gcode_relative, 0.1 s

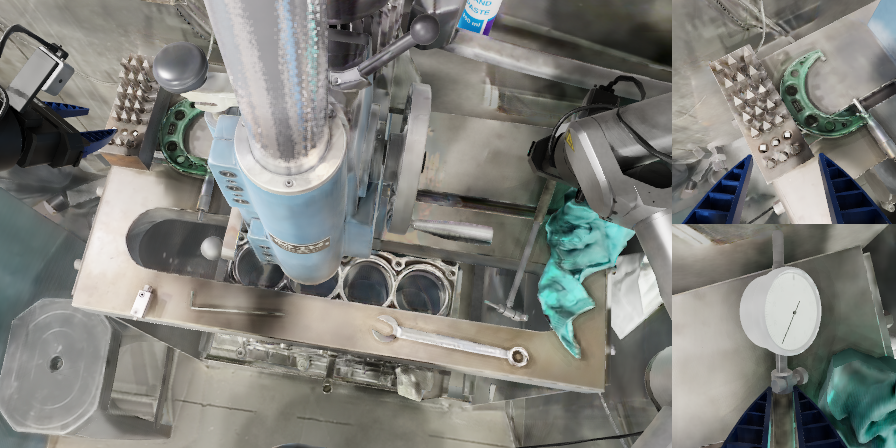R 567 -295 43, 29 -7 -95, -24 -97 0, 16. L 494 391 146, 55 -30 -78, -47 -88 0, 50. Camera 164 -10 878, 31 5 -95, 16 -99 0

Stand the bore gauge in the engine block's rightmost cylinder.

T1 G91 G1 X-8.8 Y7.9 Z12.0 A1.5 B-0.7 C1.5 S0.0
T2 G91 G1 X0.0 Y0.0 Z0.0 A0.0 B0.0 C0.0 S50.7
